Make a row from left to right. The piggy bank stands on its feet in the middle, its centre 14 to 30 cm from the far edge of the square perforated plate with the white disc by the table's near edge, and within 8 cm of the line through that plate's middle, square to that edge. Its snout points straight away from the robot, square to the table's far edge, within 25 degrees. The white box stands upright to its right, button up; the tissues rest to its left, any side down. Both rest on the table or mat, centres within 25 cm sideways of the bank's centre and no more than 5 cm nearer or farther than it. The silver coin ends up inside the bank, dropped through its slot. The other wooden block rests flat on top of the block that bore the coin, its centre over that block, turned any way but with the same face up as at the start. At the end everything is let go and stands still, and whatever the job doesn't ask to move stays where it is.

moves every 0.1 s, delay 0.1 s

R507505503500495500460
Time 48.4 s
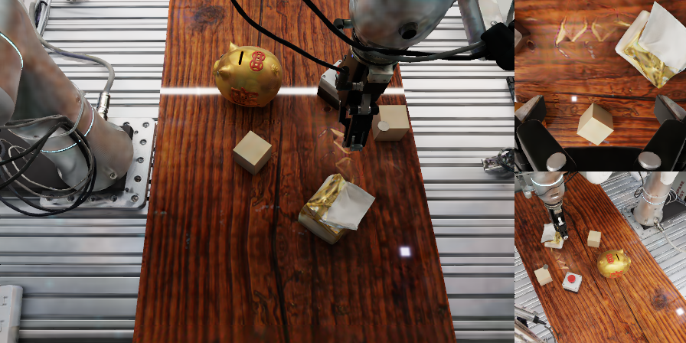C569 R538640322501600500500500600094e431488317

R513511507500490500460
R525521513500482500460
R533528518500475501463
R542536523500470501482
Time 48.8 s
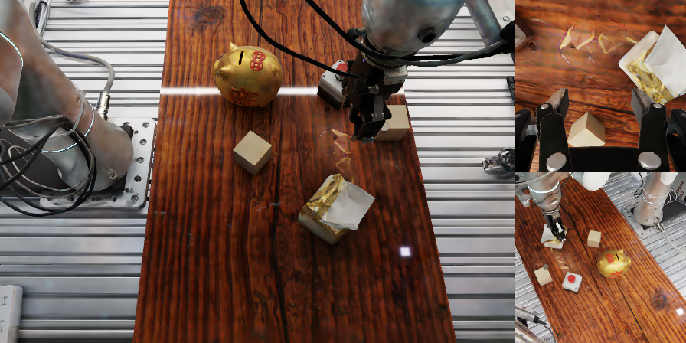C569 R546647326500600500475500597054e442492319

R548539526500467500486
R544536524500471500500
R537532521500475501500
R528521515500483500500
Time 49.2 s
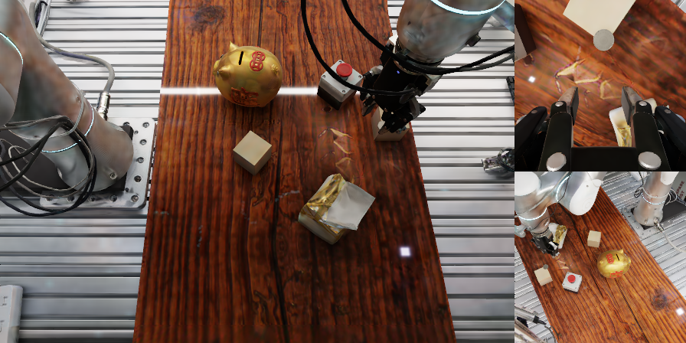C569 R561660334500600500436500577040e460499321

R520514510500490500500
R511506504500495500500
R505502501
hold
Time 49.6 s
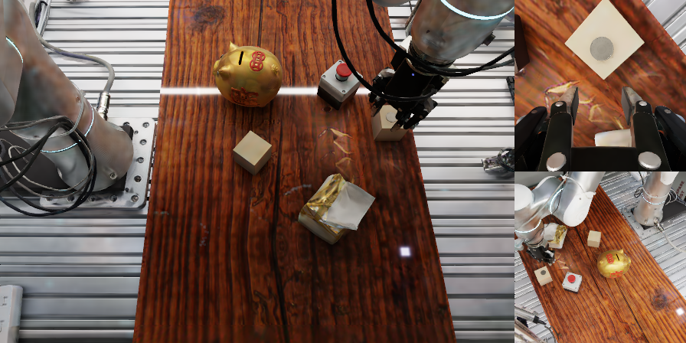C569 R566663337500600500429500571040e467504322

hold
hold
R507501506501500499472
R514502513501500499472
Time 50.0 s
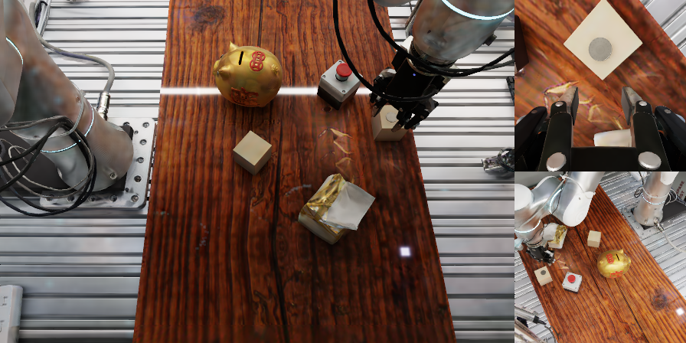C569 R567663337500600500429500571040e468504322

R523504523502500498472
R528505529503500497489
R523507525503500497500
R516509518
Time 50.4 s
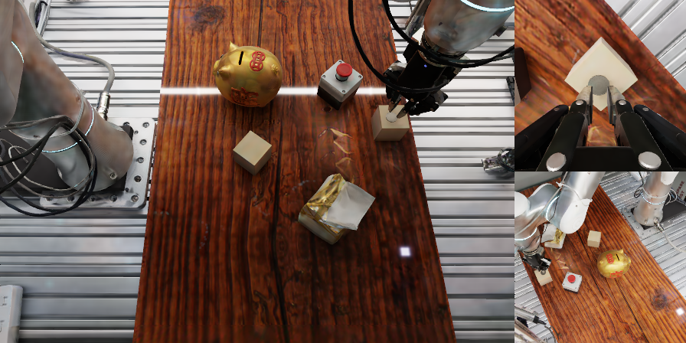C569 R575665344503600503429500571012e472507324

R508511509
R504512505
R502508501
R501503500
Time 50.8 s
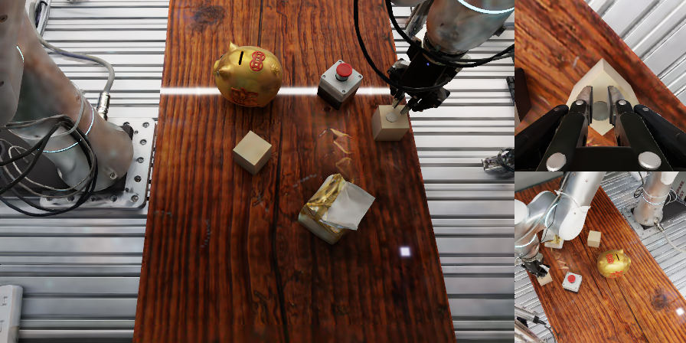C569 R578669348503600504429500571012e476510325

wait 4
R501500500
R501501500
R500502500
R500502500
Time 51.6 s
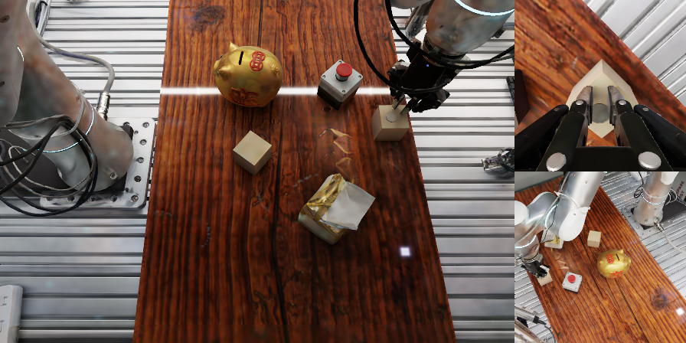C569 R578669348504600504430500571012e476511325

R499503500
R499503500
R499502500
R499502500
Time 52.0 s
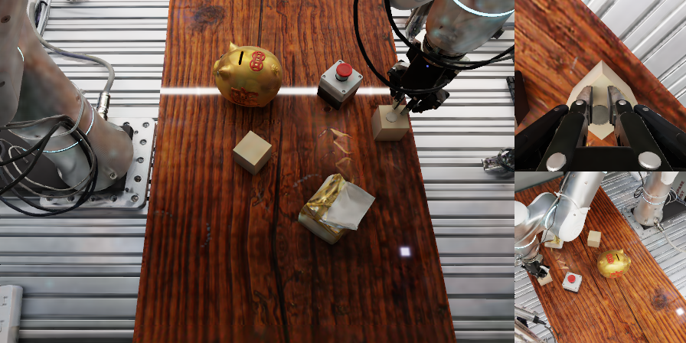C569 R578670348504600504430500571012e477511325

R499502500
R499503500
R499503499
R500500500
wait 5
R499500499
R498500499
R498499498
R497500497
R497500497
R497500497
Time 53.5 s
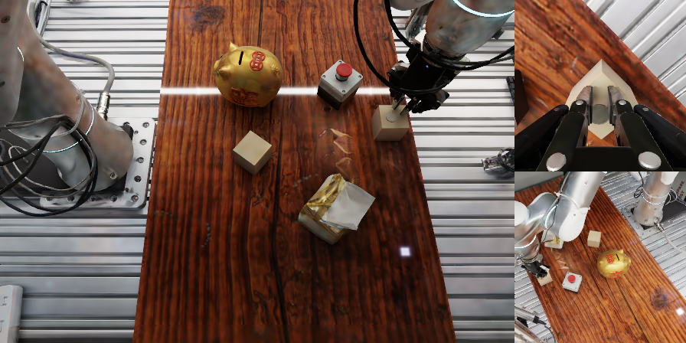C569 R578670347504600504429500571012e476511325

R497500496
R497500496
R497500497
R500500500
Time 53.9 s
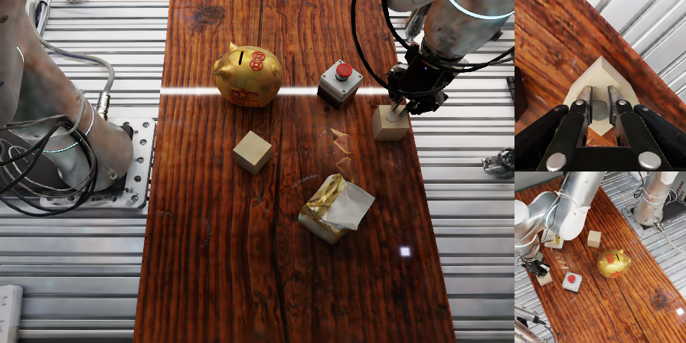C569 R577670347504600504429500571012e476510325

R500500500
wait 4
R499499499
R498499498
R498499498
R498499498
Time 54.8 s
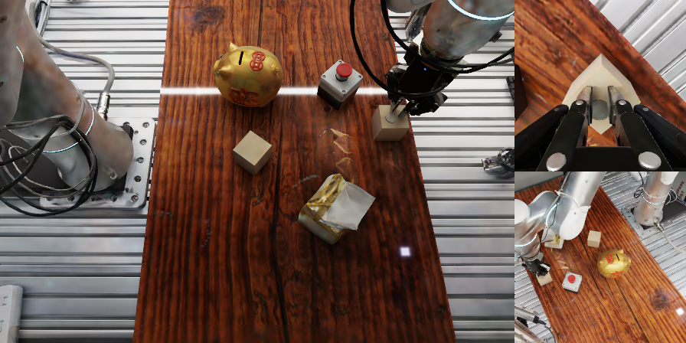C569 R577670346503600504429500571012e476510325

R498499498
R498499498
R498499498
R499499498
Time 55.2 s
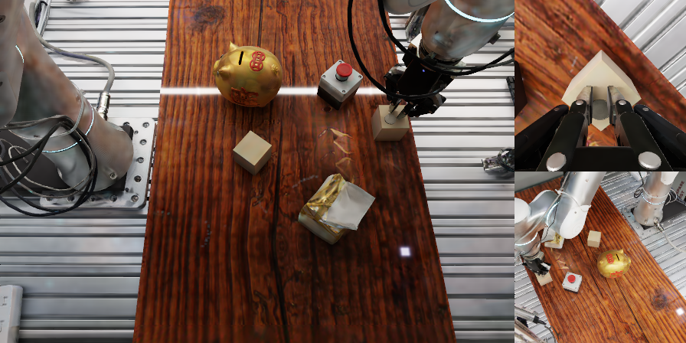C569 R576670345503600504429500571012e475510324

R498499498
R498499498
R498499498
R498499498
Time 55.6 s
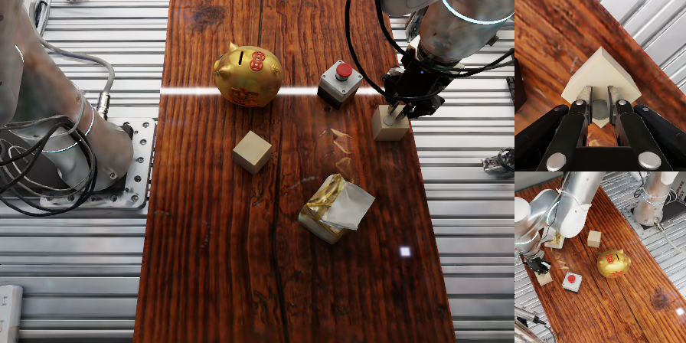C569 R575670344503600504429500571012e475509324

hold
R499499499
R499499498
R498499498
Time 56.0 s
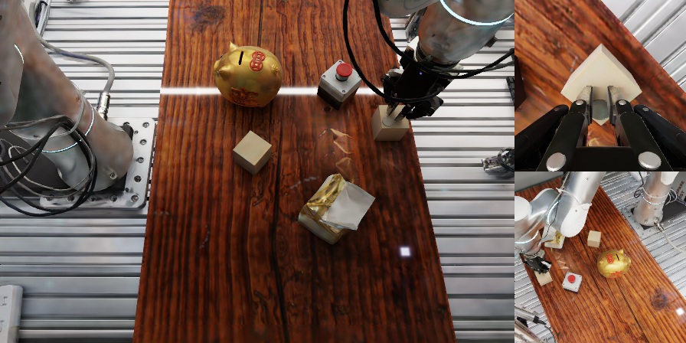C569 R575670344503600504429500571012e474509324

R498499498
hold
R499499498
R499499498
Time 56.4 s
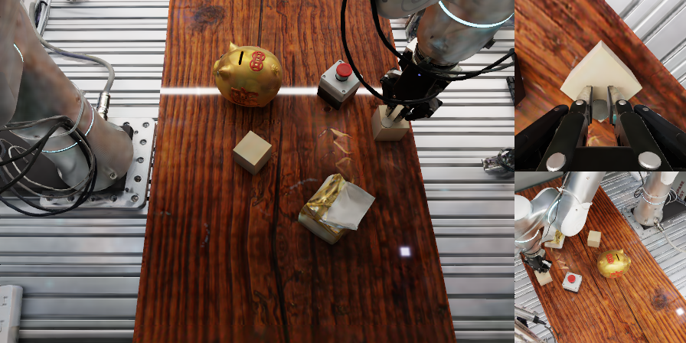C569 R574670343503600504429500571012e474509323

R498499498
R498499498
R498499498
R498499498
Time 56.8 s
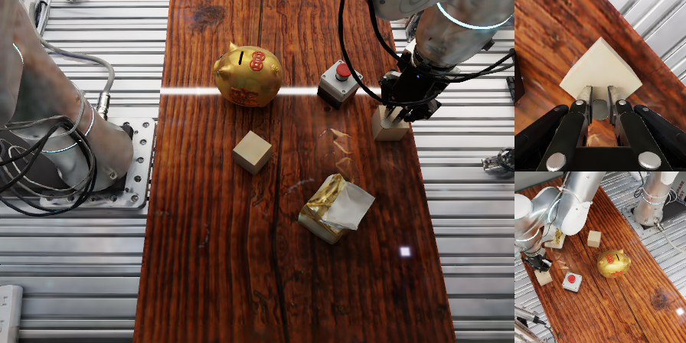C569 R573670342503600504429500571012e474508323

R498499498
R498499498
R499499498
R499499498
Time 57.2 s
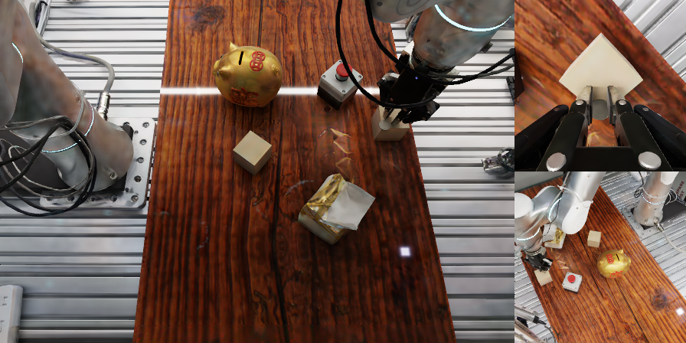C569 R572670342503600504429500571012e473508323

hold
hold
hold
hold
R499494499504500495528
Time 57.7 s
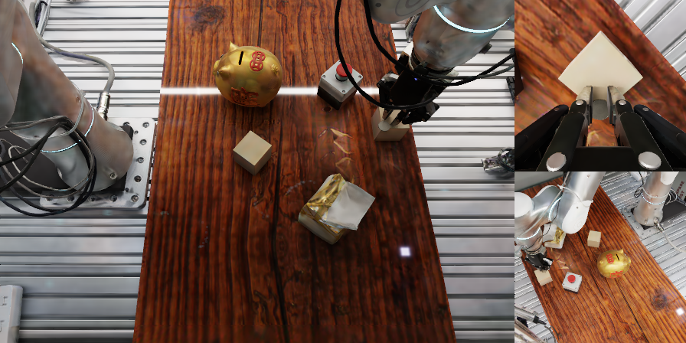C569 R572670341503600504430500571012e472507321

R498490498509500491528
R485495489513501488528
R477503483515501486514
R473514486510501493500
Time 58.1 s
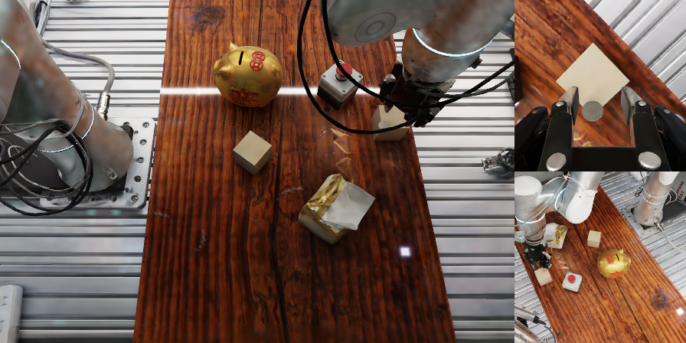C569 R573665338523595521429502570040e468504315

R477520495505501499500
R491515506
R495513503
R497509501500500501494
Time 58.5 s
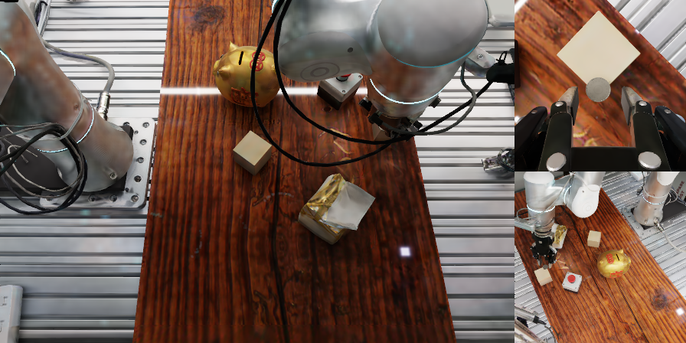C569 R568670337525594524430500571040e467505309

R498504500500500501494
R499501500500500500484
R500501500500500500489
R500500500500500500484
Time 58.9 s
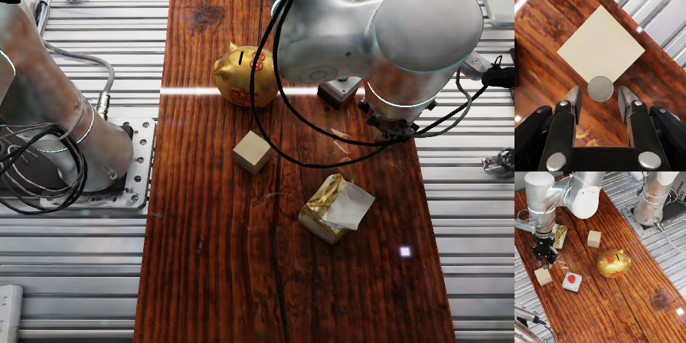C569 R568672337524594524430500571029e468505309

R500500500500500500493
R500500500500500500478
R500499500500500500478
R500497500500500500476
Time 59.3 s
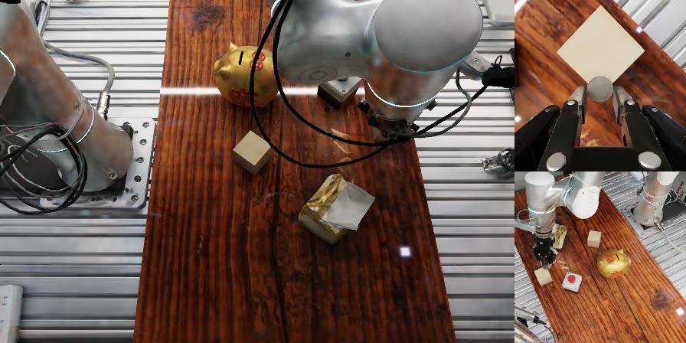C569 R568672337525594524430500571024e468505309

R500495500
R501488501
R501483501
R502486501
